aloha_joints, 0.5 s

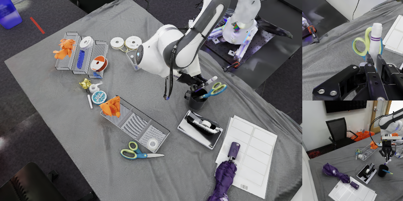R joints 14 33 -16 -99 36 83 26, 473 144 206, -63 50 -59, 64 77 -4, 13. Camera 955 340 950, -30 -34 -89, -75 66 0
[0.240, 0.572, -0.272, -1.721, 0.626, 1.442, 0.446, 0.15]

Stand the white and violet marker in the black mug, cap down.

[0.238, 0.534, -0.267, -1.816, 0.658, 1.433, 0.457, 0.00]
